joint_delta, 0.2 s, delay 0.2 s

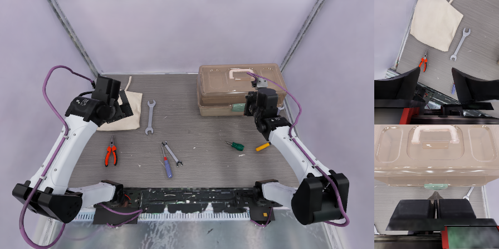R joints 7 70 49 -8 6 3, 374 -271 188, 88 2 -48, 2 -100 0, 0. L joints -16 72 79 -64 -28 -31, 282 294 248, 58 31 -75, 42 -91 -5, 90. Camera -112 -5 864, 49 1 -87, 0 -100 -1

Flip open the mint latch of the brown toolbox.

R491565504607491491500
